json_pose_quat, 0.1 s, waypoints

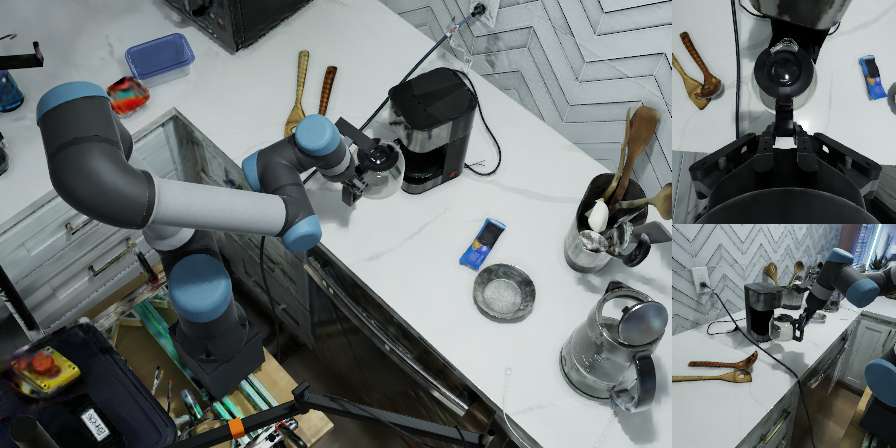R 409 12 144, 34 3 -94, 7 -100 -1, 25. Camera -310 -706 1645, 36 38 -85, 73 -69 0
{"arm": {"position": [0.409, 0.012, 0.144], "rotation": [0.009, -0.984, -0.032, -0.174], "gripper": 0.025}}

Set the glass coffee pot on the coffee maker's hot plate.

{"arm": {"position": [0.436, 0.012, 0.143], "rotation": [0.008, -0.984, -0.031, -0.174], "gripper": 0.000}}
